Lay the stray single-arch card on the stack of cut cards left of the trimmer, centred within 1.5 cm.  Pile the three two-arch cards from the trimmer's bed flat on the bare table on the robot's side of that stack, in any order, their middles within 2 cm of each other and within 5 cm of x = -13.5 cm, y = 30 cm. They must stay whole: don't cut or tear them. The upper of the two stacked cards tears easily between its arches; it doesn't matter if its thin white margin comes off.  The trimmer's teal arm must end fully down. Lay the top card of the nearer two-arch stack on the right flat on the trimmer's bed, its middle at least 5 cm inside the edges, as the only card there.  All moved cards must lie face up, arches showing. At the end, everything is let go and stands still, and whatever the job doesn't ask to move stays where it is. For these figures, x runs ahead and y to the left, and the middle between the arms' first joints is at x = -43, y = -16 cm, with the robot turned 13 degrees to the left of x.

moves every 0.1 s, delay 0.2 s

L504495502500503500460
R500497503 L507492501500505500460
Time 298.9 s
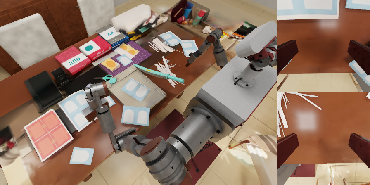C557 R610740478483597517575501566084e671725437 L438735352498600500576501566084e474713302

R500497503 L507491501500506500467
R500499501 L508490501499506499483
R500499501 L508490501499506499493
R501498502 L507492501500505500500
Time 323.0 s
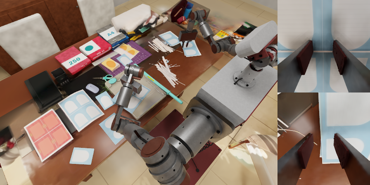C557 R612750544501600499599499515033e648694476 L490748411507599511582500443032e473698326

L500486499500497498500
L500486500500497498500
L500486500500497497500
L500487500500497497500
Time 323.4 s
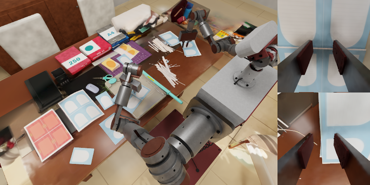C557 R612750544501600499599499515033e648694476 L490742411511599512585497447032e472697327

L500487500500497498500
L500487500500497498500
L500486500501497497500e492493501
L500486500501497497500e491493500
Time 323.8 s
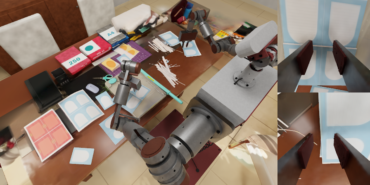C557 R612750544501600499599499515033e648694476 L490737411514598512587494451032e472696328

L498486499500496498500
L499488500500497498500
L500487500500497498500
L500486500500497498500
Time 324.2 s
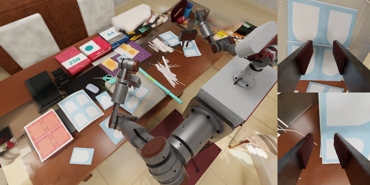C557 R612750544501600499599499515033e648694476 L490731411517598514589491455032e470693329

L500486500500497497500
L500486500500497497500
L500486500500497498500e493492501
L500487500500497498500e492492500
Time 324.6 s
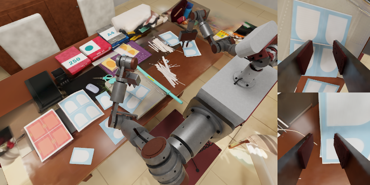C557 R612750544501600499599499515033e648694476 L490725411520597515591487460032e469692330

L499493499
hold
hold
hold
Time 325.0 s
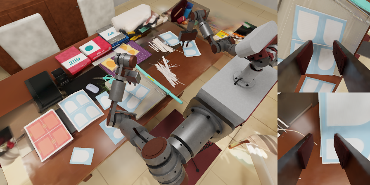C557 R612750544501600499599499515033e648694476 L491721411522596516591486462032e467691329

L500506498500497496500e499506493
L500519490500487486500e497522474
L497533478500475474500e497541448
L489541467500466467500e500552424
L478540459499459464500e505551408
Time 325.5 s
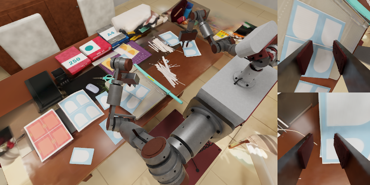C557 R612750544501600499599499515033e648694476 L490728407538590522592466480032e467699317

L465534452498455465500e510543399
L455526446497456469500e513530399
L453517446497461475500e514517409
L459509455498471483500e512506430
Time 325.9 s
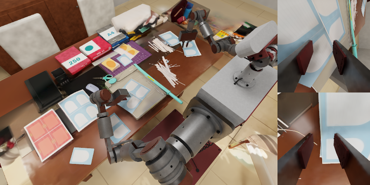C557 R612750544501600499599499515033e648694476 L477741388554565553558425532032e470715282

L476506470499484491500e508501458
L491502488500494497500e503500484
L499501498
hold
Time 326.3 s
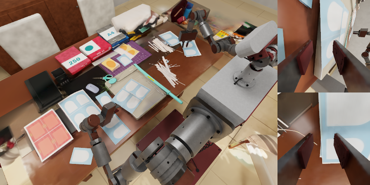C557 R612750544501600499599499515033e648694476 L465744375547558567533418547032e474718259

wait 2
L504503508e493496500
L514513523e480489499
L523522530e473484499
L519521520e477486499
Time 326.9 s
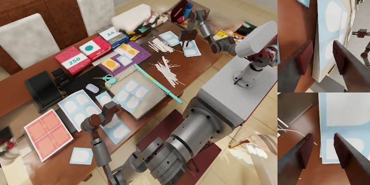C557 R612750544501600499599499515033e648694476 L469746380547557567533418547032e472717258

L508510507e490493500
L501502501
hold
hold
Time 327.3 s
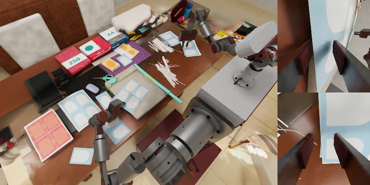C557 R612750544501600499599499515033e648694476 L474751385547557567533418547032e465713258

hold
L502486505e495497505
L508456514500501499500e487492514
L512435518e481488520
L510446513e485489516
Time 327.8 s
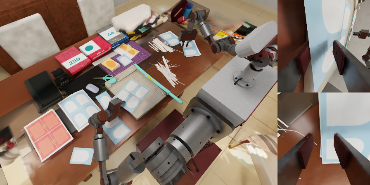C557 R612750544501600499599499515033e648694476 L475743388548557567531418547032e463712260

L504476505e493495507
L500495502
hold
hold
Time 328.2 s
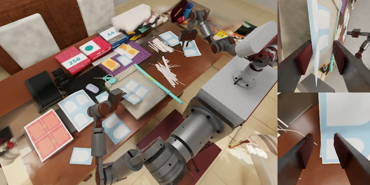C557 R612750544501600499599499515033e648694476 L477728392548556567532417546032e459709264

hold
L500500500500500501467
L500500500500500501467
L500501499500500500486
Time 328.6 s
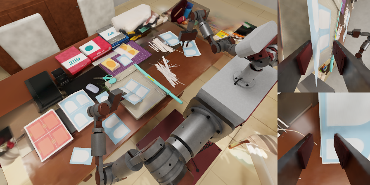C557 R612750544501600499599499515033e648694476 L477729392548557567533418546014e459709264

hold
hold
hold
hold
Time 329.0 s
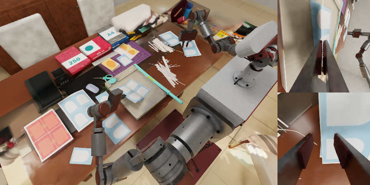C557 R612750544501600499599499515033e648694476 L477729392548557567533418546001e459708263

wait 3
L495501494499500500499e499499497
L484502477497501499499e496495486
L472500456496502499499e493490472
L464494439496504499499e491484462
L461485429497506499499e490479457
L468475427499507499499e492477457
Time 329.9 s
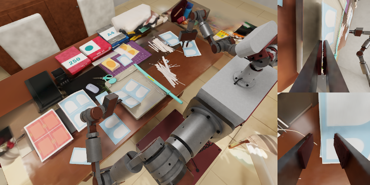C557 R612750544501600499599499515033e648694476 L467728375551559563534419548001e457705254

L475467430502508499499e493476459
L481464438504509500499e494476464
L488469454503507501499e495480475
L494481473502505501499e497488485
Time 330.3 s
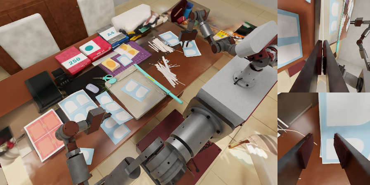C557 R612750544501600499599499515033e648694476 L456715345558557557539418542001e454696238

L498493489e499495494
L500499498
hold
hold
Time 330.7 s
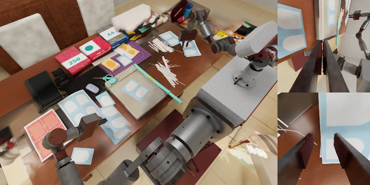C557 R612750544501600499599499515033e648694476 L454710338560557556542418539001e454692233

hold
L497518502e505507501
L494560504501499500499e516521504
L499593502e526530505
L506580497498500499499e522525504
L505536497e510511503
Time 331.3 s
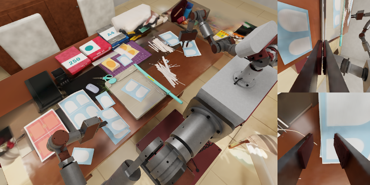C557 R612750544501600499599499515033e648694476 L452733338560557556543418538001e457697234

L502507500
hold
hold
hold
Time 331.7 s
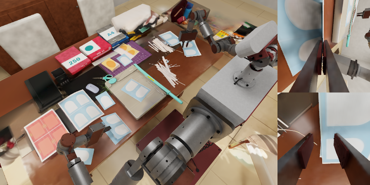C557 R612750544501600499599499515033e648694476 L455742337561557555542418539001e462702235

L497506499500500500526
L496511497500500500526
L496512496500500500513
L497509497
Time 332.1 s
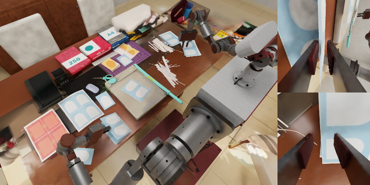C557 R612750544501600499599499515033e648694476 L453744337560558555542418540026e462702235

L497511497498500502500
L498513498497500504500
L498514498496500505500
L497514497496500505500
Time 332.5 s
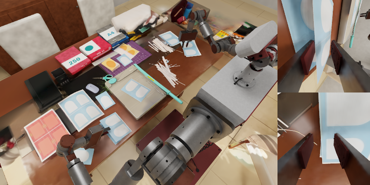C557 R612750544501600499599499515033e648694476 L451749336559561554544420541026e462702235

L497513497496500505500
L499508499497500503500
L496502496
L492500492
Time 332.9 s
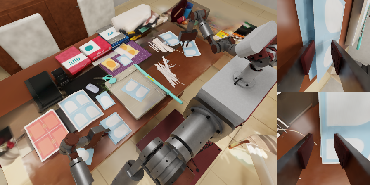C557 R612750544501600499599499515033e648694476 L451754335555567550549426546026e462702235

L490500492
L492500493
L493500494
L494495494
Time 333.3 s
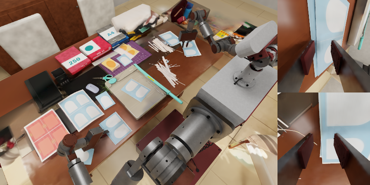C557 R612750544501600499599499515033e648694476 L447755332555567550549426546026e461701234

L494489495
L494487495
L495488495
L495488495
